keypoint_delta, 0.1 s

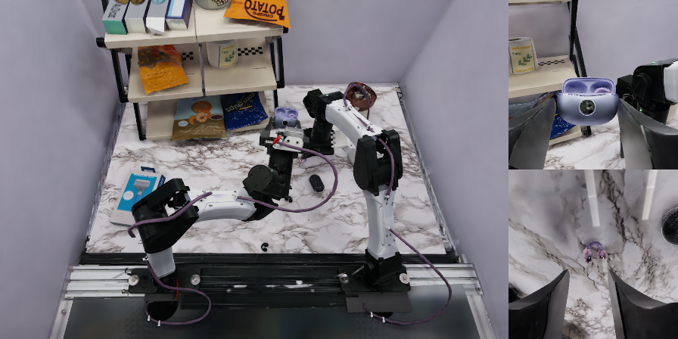R 190 915 606, 4 100 -2, -7 -1 -100, 42. L 86 639 514, 14 -35 93, 99 3 -14, 63. Camera 959, 1 86 50, 100 -1 0

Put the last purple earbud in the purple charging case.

R501500499499500506500500497 L500500500460499506540501494
